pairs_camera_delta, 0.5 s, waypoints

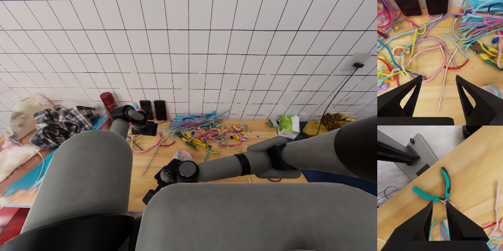R -80 270 519, -6 75 66, -80 -43 41, 28. L -218 38 663, 3 34 94, 100 7 -6, 74. Base. Camera 631, -1 -70 -71

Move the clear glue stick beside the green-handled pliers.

R: position x=+186 y=+8 z=+6 rotation rx=+2.0 ry=-11.0 rz=-12.5 grip=-1 | L: position x=+0 y=+0 z=+0 rotation rx=+0.1 ry=+0.0 rz=+0.0 grip=+1
